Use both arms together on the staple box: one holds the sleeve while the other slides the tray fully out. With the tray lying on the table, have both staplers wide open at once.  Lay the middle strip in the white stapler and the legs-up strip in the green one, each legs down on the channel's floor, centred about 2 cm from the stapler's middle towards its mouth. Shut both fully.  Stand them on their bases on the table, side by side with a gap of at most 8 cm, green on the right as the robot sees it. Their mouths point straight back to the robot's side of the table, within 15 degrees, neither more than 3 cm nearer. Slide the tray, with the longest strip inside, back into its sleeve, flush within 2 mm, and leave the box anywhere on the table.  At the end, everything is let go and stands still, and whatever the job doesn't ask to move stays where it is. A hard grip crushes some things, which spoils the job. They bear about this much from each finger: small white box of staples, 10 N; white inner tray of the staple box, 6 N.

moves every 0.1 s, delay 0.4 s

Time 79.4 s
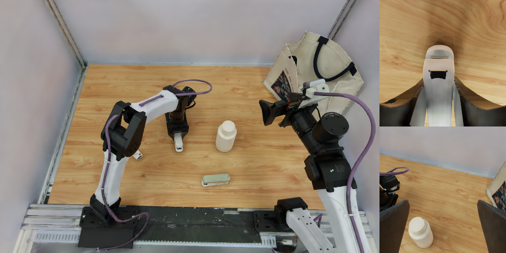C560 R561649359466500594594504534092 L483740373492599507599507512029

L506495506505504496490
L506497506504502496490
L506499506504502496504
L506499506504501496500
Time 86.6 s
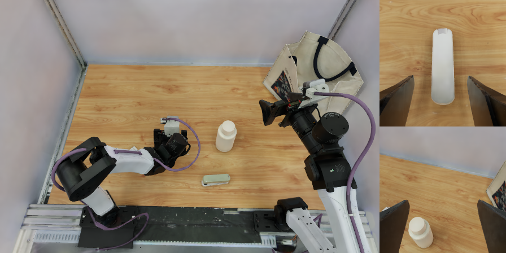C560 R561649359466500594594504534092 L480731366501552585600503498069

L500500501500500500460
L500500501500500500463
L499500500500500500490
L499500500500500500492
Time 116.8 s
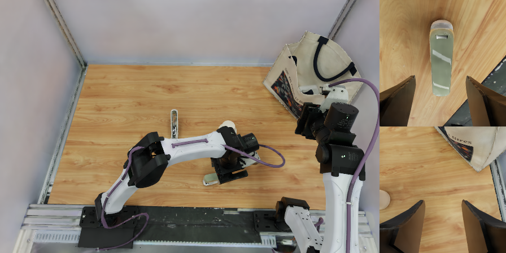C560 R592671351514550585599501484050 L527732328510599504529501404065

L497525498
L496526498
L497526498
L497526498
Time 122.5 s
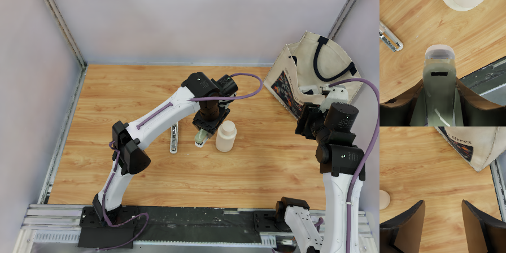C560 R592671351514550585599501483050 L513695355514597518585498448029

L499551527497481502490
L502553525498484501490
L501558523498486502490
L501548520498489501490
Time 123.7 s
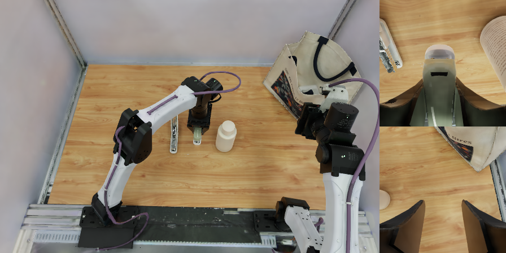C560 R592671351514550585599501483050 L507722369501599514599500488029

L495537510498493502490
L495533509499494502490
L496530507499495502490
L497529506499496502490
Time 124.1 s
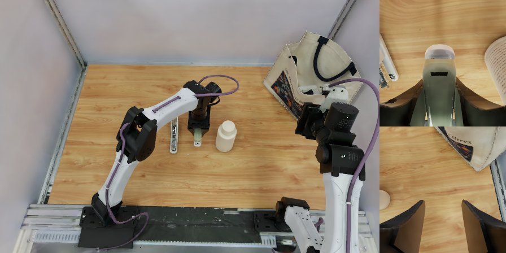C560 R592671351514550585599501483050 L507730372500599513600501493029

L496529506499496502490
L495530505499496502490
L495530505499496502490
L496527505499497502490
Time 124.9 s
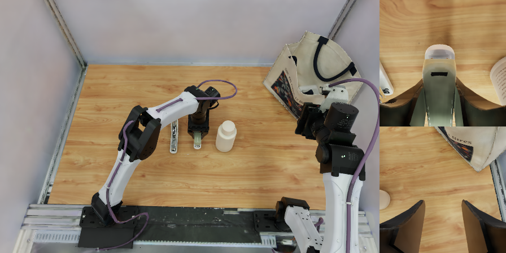C560 R592671351514550585599501483050 L507738373499599513600501496029

L494519504498497502490
L495518503498497502490
L496512502499497501490
L499504501
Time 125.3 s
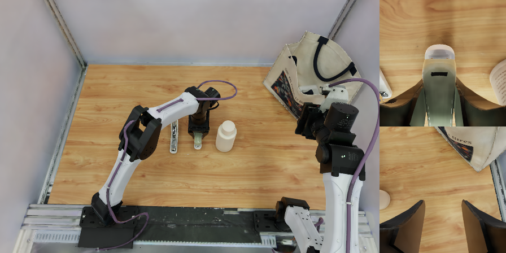C560 R592671351514550585599501483050 L507739373500599513600501496029

hold
L501498501
L501498501
L500498500
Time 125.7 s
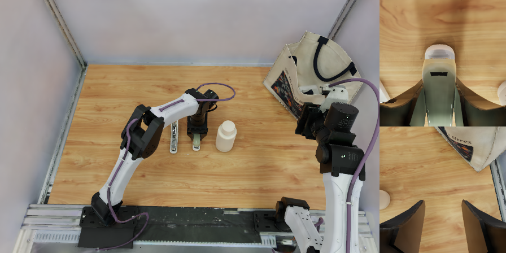C560 R592671351514550585599501483050 L505744374497599511600503499029

L500498500
L500498500
L500498500
L500498500
L500498500501501500532
L500498500500501500532
L501498500500501500526
L501498500
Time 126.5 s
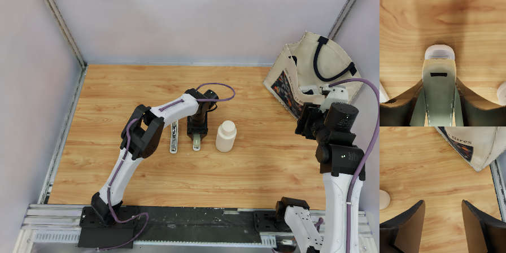C560 R592671351514550585599501483050 L505744374497599511600503499029

L501498500
L501498500
L501498500
L501495498508500500500
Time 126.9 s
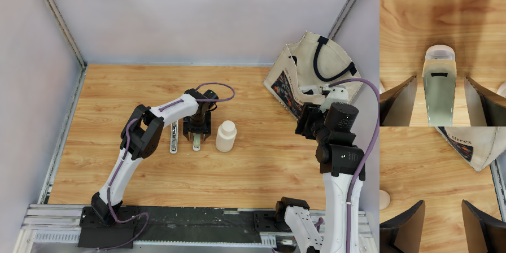C560 R592671351514550585599501483050 L505744374497599512600503499060

L501493497516500500500
L500490497523500500500
L502488499528500500500
L507486504531500498500
L509484509533499497500
L509482511533498496500
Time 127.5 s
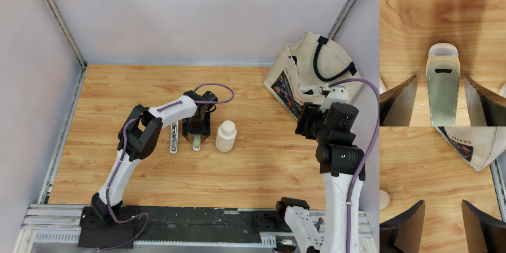C560 R592671351514550585599501483050 L504743373497599517600503499060

L509480513534497495500
L508479512534497495500
L508478511535497494500
L508477511535497494500
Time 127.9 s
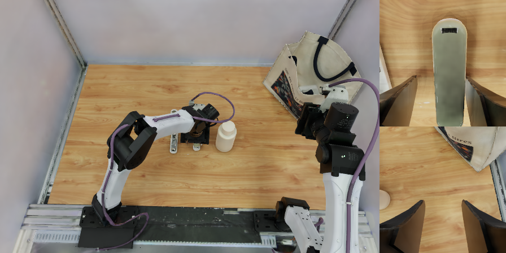C560 R592671351514550585599501483050 L503742369495591542600507496060

L508476510535497494500
L508474510535497494500
L507472510535497494500
L506471509535498494500
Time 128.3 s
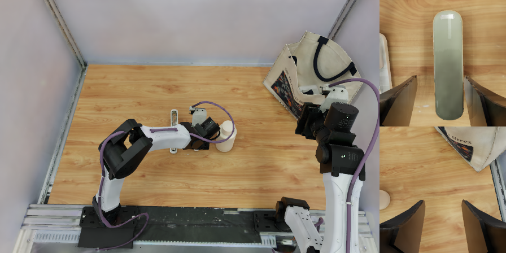C560 R592671351514550585599501483050 L503740368497578562600507497060

L506469508535498494500
L506471508527497494500
L506473508520497494500
L505479508512496495500
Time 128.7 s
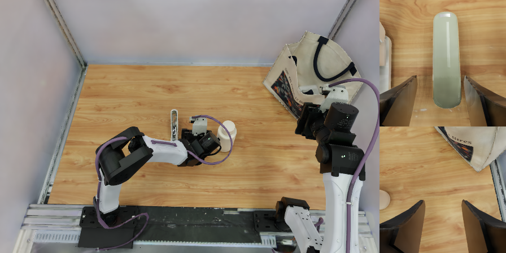C560 R592671351514550585599501483050 L503738367498556583600507497060

L501488505508497497500
L499493502505498498500
L499495501504499499500
L499498499
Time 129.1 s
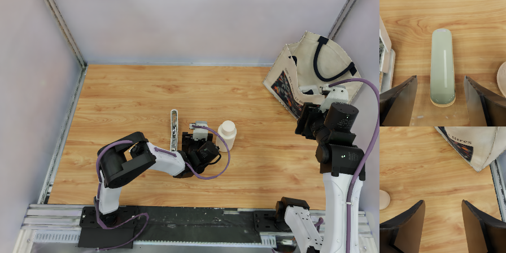C560 R592671351514550585599501483050 L505732368500538592600503499060

hold
hold
hold
hold
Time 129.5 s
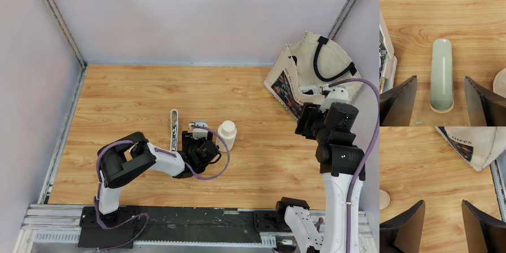C560 R592671351514550585599501483050 L505730369499534594600502500060

L499502500
hold
L500501500499500500460
L500501500499500500460
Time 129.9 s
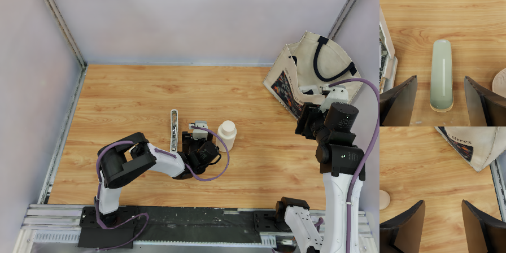C560 R592671351514550585599501483050 L505730369499533594600502500060

L500501500499500500472
L500501500499500500492
L500501500499500500492
L500501500499500500492
L500500501496500500490
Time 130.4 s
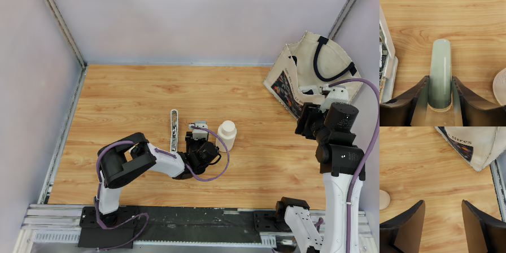C560 R592671351514550585599501483050 L505730369499534594600502500029

L500498501494500500490
L501496502489500500490
L502494503485501500490
L502491506480501499490
L502490506476501499490
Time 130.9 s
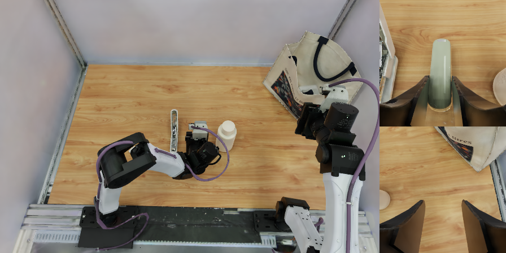C560 R592671351514550585599501483050 L505730369499534594600502501029

L501489506473501499490
L501489505471501499490
L501489504471501498490
L501491504471501498490
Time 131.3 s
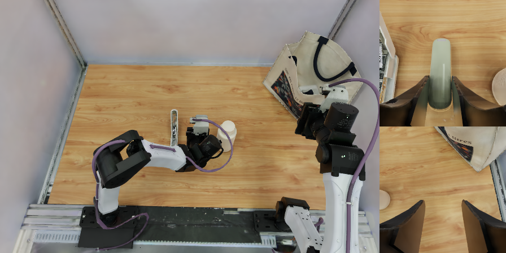C560 R592671351514550585599501483050 L505728371497548588600504501029

L501497503470502499490
L500503502469502501490
L500505501468502501490
L500503501469502501490
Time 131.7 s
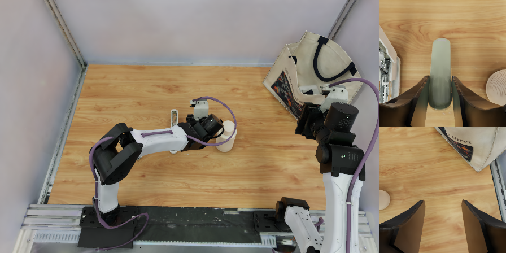C560 R592671351514550585599501483050 L505722375498568573600502501029

L500502501471502500490
L499501499473502500490
L498502497476502500490
L498501496478503500490
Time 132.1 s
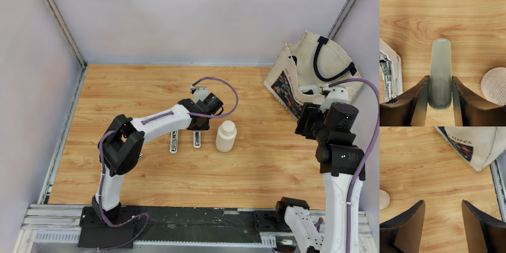C560 R592671351514550585599501483050 L506722379497585553600503501029

L498501496479503500490
L498500497479503500490
L498501496483503500490
L496502493487503501490
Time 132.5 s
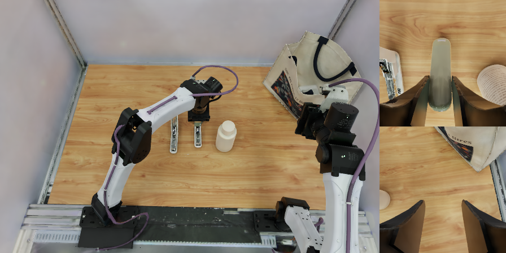C560 R592671351514550585599501483050 L506722382497594534600503502029

L495502488490503501490
L497499491493502500490
L500499495496502499490
L502499498497502498490
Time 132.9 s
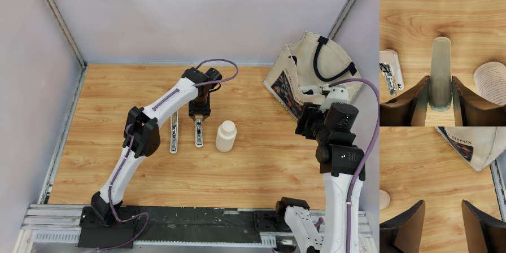C560 R592671351514550585599501483050 L506723385497598521600503501028

hold
hold
L500502501
hold
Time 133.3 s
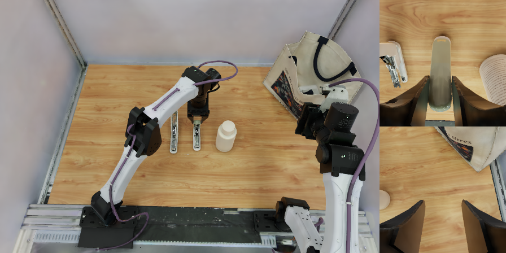C560 R592671351514550585599501483050 L506722382496599516600504499028

L500500501501499500533
L500500501501499500533
L500500501501499500527
hold
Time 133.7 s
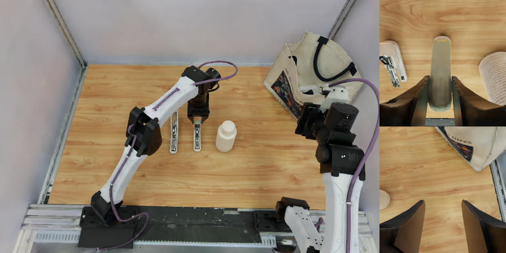C560 R592671351514550585599501483050 L506722382497599514600503498028

hold
hold
hold
L499500500508500500500
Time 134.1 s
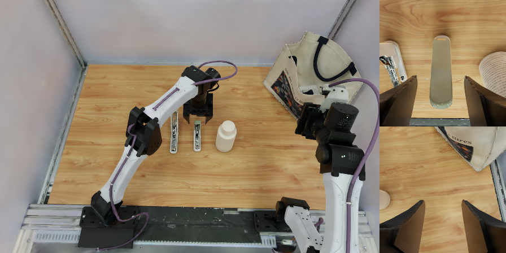C560 R592671351514550585599501483050 L506722382497599514600503498061

L499499500515500500500
L501493501523500499500
L509479511532500495500
L516474515536500494500
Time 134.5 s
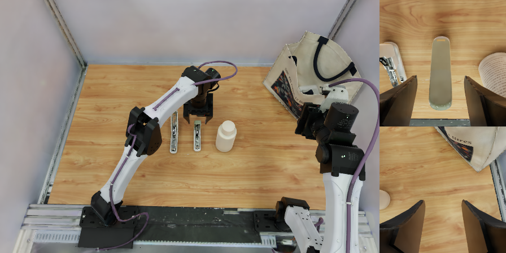C560 R592671351514550585599501483050 L506724382497599514600503498061

L515478516536500494500
L512483517535499495500
L510485517534498496500
L511482518534498495500
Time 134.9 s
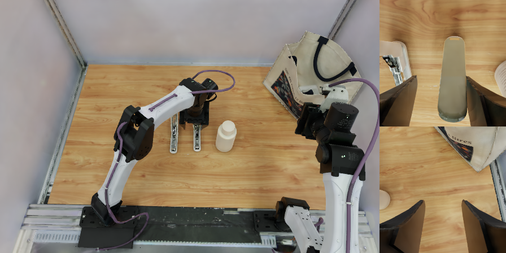C560 R592671351514550585599501483050 L502726378495595530600506498061

L512479518535498495500
L511477516535498495500
L510475515535499495500
L510474515535499495500
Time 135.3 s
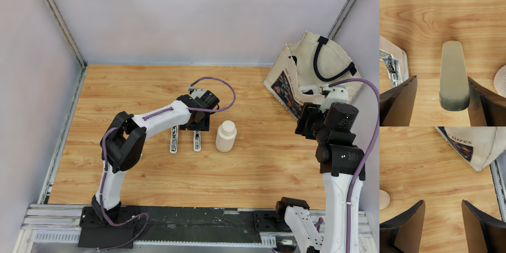C560 R592671351514550585599501483050 L502726378495586551600507498061

L510473515536499495500
L510472514536498495500
L510471513536498495500
L509470512528498494500
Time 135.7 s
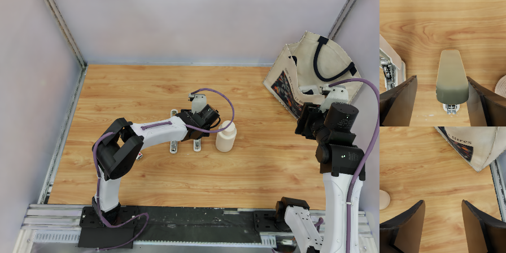C560 R592671351514550585599501483050 L502727378497568573600506498061

L509469512520498494500
L508471511513497494500
L506476508509498496500
L504482505507498497500
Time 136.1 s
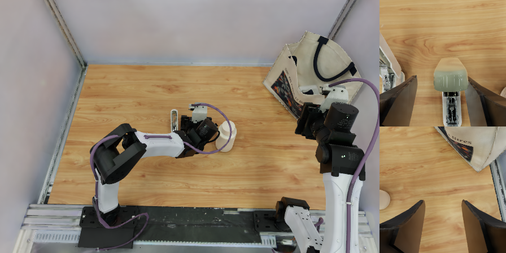C560 R592671351514550585599501483050 L503727378499547588600507498061

L504484503506499498500
L503486502504499498500
L503489500503500498500
L502493500
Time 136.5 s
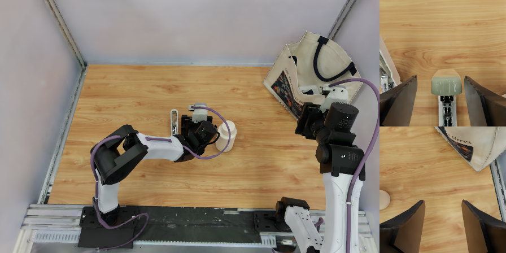C560 R592671351514550585599501483050 L504723380499540592600504499061

L502496500
hold
L500503499
L500503499
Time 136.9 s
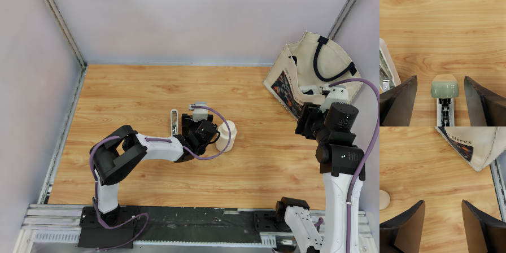C560 R592671351514550585599501483050 L505720381499536593600502500061

L500503499
L500503499
L500503499
L500503499
L500503499
L500503499
L500503499
L500503499
L500503500
L500503500
L500502500
L500503500
L500503500499500501460
L500502500499500501460
L500502500499500501471
L500502500499500501492
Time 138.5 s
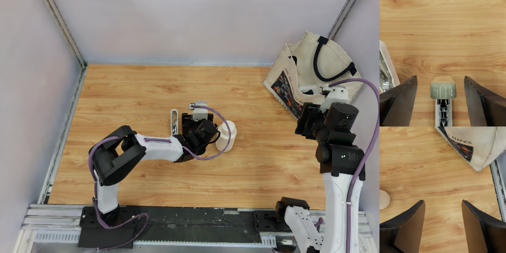C560 R592671351514550585599501483050 L505719381499535594600501500061

L500502500499500501492
L500502500499500501492
L500501502497500501490
L500501503494500501490
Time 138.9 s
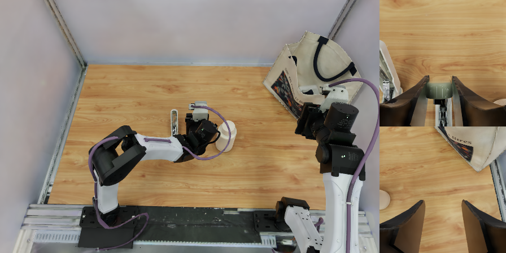C560 R592671351514550585599501483050 L505719381499535593600501500029

L500501507489500500490
L501501509485500499490
L500501514480499499490
L499502516477499498490
L499505516474499499490
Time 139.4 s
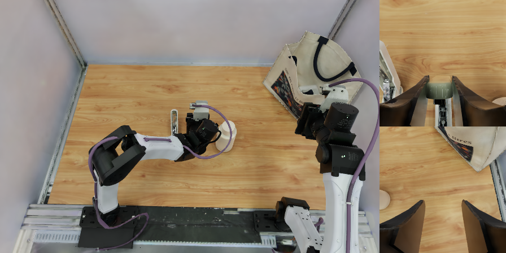C560 R592671351514550585599501483050 L506719381499539592600504499029

L498508513472499499490
L498511511471500500490
L498512509470500500490
L497512507471500500490
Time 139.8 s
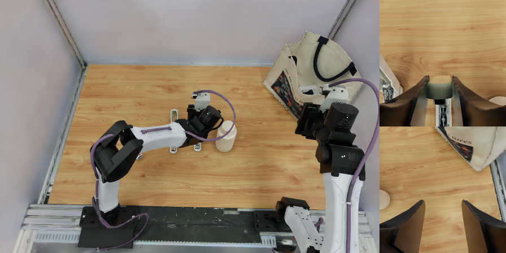C560 R592671351514550585599501483050 L506718386499557582600503499029

L496510504474500500490
L495509501477500500490
L495506497484500500490
L497505498486499499490
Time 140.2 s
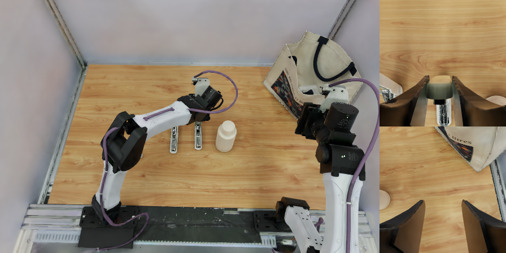C560 R592671351514550585599501483050 L507720392498577564600503499029

L498504501487499499490
L500503507486499498490
L498504508487498498490
L494504503490498499490
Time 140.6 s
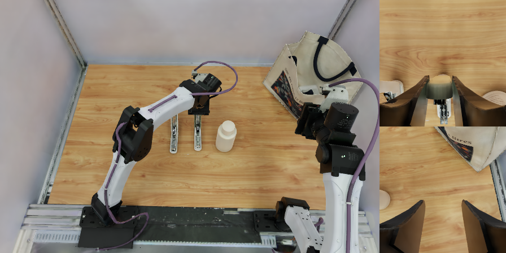C560 R592671351514550585599501483050 L506724393497588548600504498029

L494502498493499500490
L496499497496500500490
L499497500
L501498503
